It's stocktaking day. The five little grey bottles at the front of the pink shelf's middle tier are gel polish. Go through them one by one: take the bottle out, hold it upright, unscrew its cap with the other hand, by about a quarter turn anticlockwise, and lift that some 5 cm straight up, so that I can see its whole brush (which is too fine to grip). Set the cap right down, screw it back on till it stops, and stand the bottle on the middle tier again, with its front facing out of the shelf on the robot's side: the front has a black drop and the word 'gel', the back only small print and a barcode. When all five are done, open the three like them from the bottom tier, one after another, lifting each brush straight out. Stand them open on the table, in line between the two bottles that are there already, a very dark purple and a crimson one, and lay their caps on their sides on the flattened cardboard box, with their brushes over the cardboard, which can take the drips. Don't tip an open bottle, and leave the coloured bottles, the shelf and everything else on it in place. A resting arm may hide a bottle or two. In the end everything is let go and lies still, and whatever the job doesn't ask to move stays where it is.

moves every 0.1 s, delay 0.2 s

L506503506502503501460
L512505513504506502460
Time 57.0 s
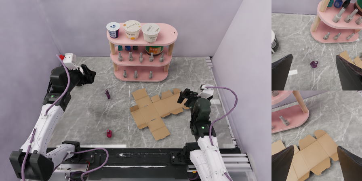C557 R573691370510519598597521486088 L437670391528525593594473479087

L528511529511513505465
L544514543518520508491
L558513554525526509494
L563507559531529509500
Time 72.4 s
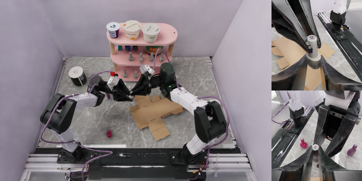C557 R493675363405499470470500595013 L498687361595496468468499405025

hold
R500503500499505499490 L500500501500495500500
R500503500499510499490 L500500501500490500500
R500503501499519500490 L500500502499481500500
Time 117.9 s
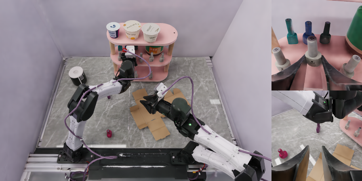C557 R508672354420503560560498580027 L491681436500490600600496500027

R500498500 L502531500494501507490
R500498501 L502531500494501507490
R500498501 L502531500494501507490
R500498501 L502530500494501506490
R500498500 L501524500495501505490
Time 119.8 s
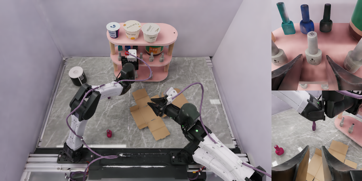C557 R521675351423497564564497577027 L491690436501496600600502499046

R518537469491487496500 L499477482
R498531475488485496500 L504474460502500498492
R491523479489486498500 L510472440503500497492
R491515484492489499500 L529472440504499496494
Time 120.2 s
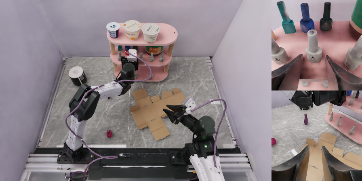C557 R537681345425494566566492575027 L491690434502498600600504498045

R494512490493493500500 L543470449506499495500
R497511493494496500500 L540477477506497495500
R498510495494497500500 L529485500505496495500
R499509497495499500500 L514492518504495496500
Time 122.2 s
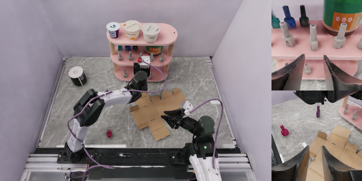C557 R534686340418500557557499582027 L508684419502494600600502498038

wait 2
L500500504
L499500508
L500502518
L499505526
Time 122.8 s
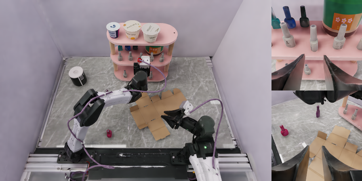C557 R534686340418500557557499582027 L508684420502493600600501498038

L500511532
L502517533498502502500
L505517526498503502500
L506515518498504502500
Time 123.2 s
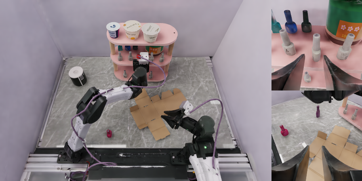C557 R534686340418500557557499582027 L506684428498492600600499502038

L507509509498504502500
L506503503499504501500
L507500500499504501500
L505501500499503501500
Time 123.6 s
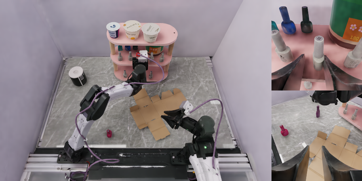C557 R534686340418500557557499582027 L505688434498493600600500502038

L505501500499503501500
L505501499499503501500
L504501500
L503501499
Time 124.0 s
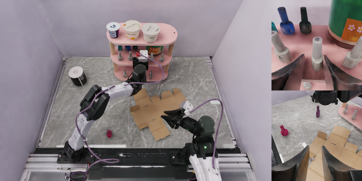C557 R534686340418500557557499582027 L506688434499493600600500501038

hold
hold
hold
hold
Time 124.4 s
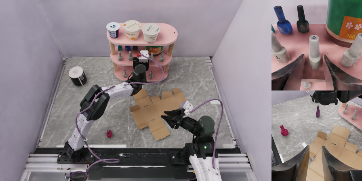C557 R534686340418500557557499582027 L507689434501494600600501499038

L499498500
L500498500
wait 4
L500498500500500499462
L501499500500500499462
L501500500500500500476
L502500500500500500481
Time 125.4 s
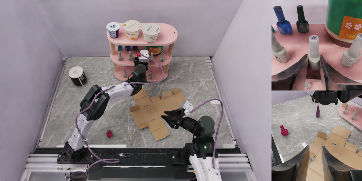C557 R534686340418500557557499582027 L507689434501494600600501499022

L502494500500500500481
L502488500500500500481
L501482497
L501478495
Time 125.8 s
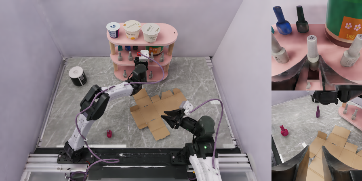C557 R534686340418500557557499582027 L507688434502494600600501499019

L500479479
L500476463
L498473444502505497490
L495472432503510497490
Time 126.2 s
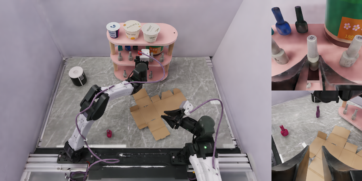C557 R534686340418500557557499582027 L508688433502497600600504498019

L490474433504522495490
L488476440504533493490
R495496505501496500500 L489483445504545493490
R491493510501492500500 L494487446503552493490
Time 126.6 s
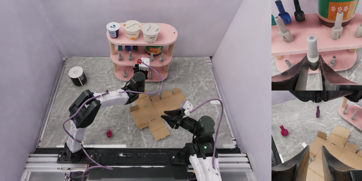C557 R534686340418500557557499582027 L507686414515500599599506485019

R477484526501480501500 L497490446503556494490
R465476537501469503500 L502492441503559494490
R454461546504458505500 L505494435503562495490
R448445547510452508500 L505496429503564496490
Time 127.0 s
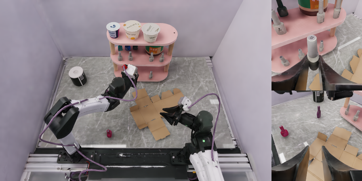C557 R532686346414502551551503586027 L501686401555501583583501445019

R448435539517452510500 L502497425504565496490
R452436528519453510500 L499498422504565497490
R458451506516461508500 L496499420504564497490
R463469492512469504500 L493501421504563498490
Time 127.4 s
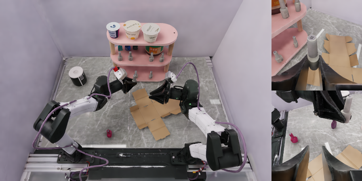C557 R516680367401497515514512598027 L501687387590499543543496410019

R470483480507478501500 L492507433503553499490
R474487480505483500500 L492510446502543500490
R484491488502490500500 L493504465503528500490
R491497495499494499500 L494499479504516500490
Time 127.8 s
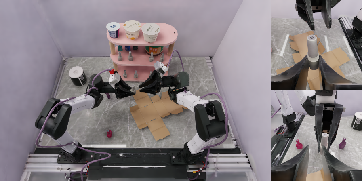C557 R504671368402491484484500599027 L500687369599495490490496401019

R496500499498497498500 L495496489504508499490
R497499499498498498500 L497498495502503499490
R497499500498498498500 L498499499
R497499500498498499500 L499501501
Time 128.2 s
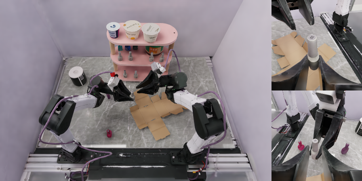C557 R501670366403491479479498598027 L499687361596495471471498404019

R497498500 L499503502
R498499500 L500504502
L500504502
R499502500 L500504501
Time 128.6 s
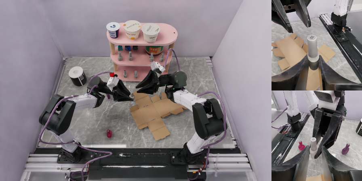C557 R501669366403492477477498597027 L499686361595495470470500405019

R499502501 L499502501
R500501500 L499502501
L500502501
hold
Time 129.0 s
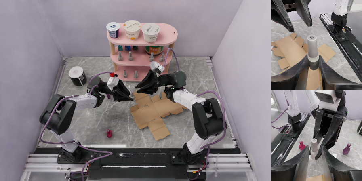C557 R500670366403492477477499597027 L499686361595495470470500404019

L500502500
hold
hold
hold
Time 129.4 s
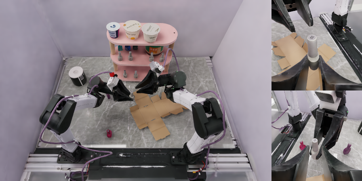C557 R500670366403492477477500597027 L499686361595495471471499404019

hold
R498501499
R496501498
R491501496499499500500
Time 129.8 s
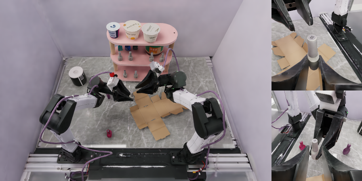C557 R500670366403492477477499597027 L499687361595495471471499404019

R486500494
R483501494499499499500
R482502496500499498500
R485503499502501497500
